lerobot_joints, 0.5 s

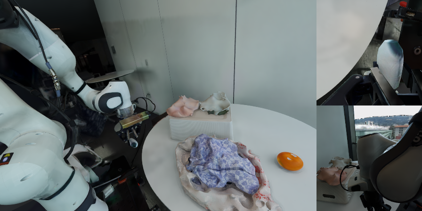R joints -1 -12 46 -162 20 148 -73, 258 228 130, -8 -2 -100, -98 -15 8, 40. Camera 193 -401 567, 36 85 -39, 87 -46 -20
{"j1.pos": -1.4, "j2.pos": -11.8, "j3.pos": 45.7, "j4.pos": -162.1, "j5.pos": 20.1, "j6.pos": 148.2, "j7.pos": -73.2, "grip.pos": 45}

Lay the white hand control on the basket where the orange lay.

{"j1.pos": -9.9, "j2.pos": -16.1, "j3.pos": 34.9, "j4.pos": -149.8, "j5.pos": 12.3, "j6.pos": 132.2, "j7.pos": -88.0, "grip.pos": 0}
